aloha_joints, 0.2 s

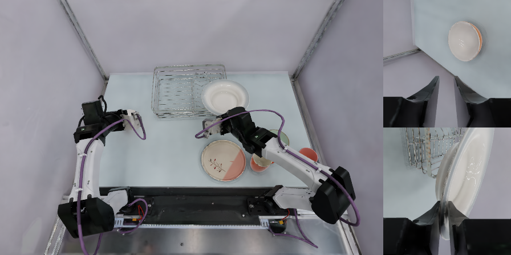R joints 39 70 52 -13 14 -75, 336 -125 222, 80 34 -50, 50 8 86, 10. L joints 11 62 58 -41 21 90, 316 342 226, 73 -23 -65, -69 -15 -71, 22. Camera -176 11 955, 52 2 -86, 1 -100 -2
[0.192, 1.090, 1.020, -0.716, 0.371, 1.569, 0.25, 0.681, 1.227, 0.912, -0.229, 0.244, -1.305, 0.11]

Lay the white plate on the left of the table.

[0.192, 1.090, 1.020, -0.716, 0.371, 1.569, 0.26, 0.783, 1.210, 0.961, -0.229, 0.286, -1.294, 0.00]
